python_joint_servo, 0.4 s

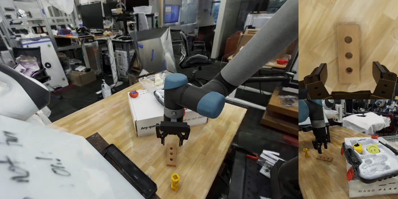R joints -194 -74 134 -150 -90 231, 435 31 82, 0 0 -100, 91 42 0, 61. Camera 265 450 559, 48 -72 -50, -85 -53 -4
arm.servo_j([-3.386, -1.286, 2.335, -2.617, -1.567, 4.032])
arm.gripper.move(0.061)

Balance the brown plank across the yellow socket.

arm.servo_j([-3.385, -1.236, 2.346, -2.677, -1.569, 4.033])
